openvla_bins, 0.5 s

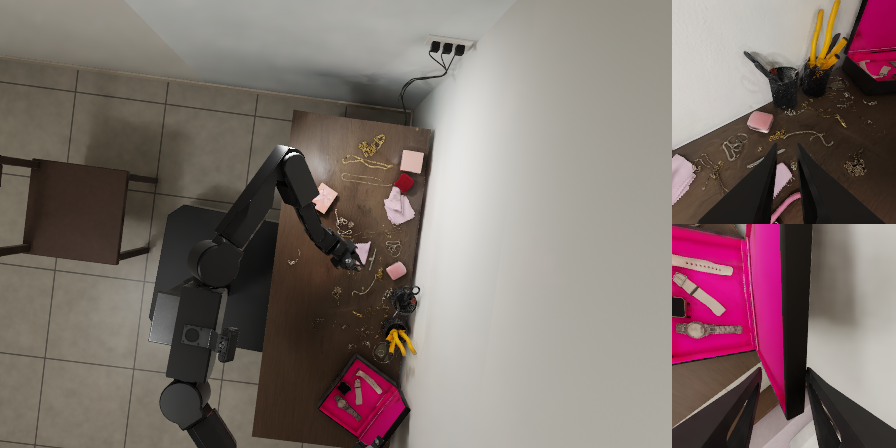R 116 765 1806, 36 8 93, 73 59 -33, 47. L 83 150 1878, 68 58 46, -67 73 8, 21. Camera 2003, 2 3 -100

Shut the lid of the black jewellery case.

88 97 138 107 156 128 80 128 128 128 128 128 128 56
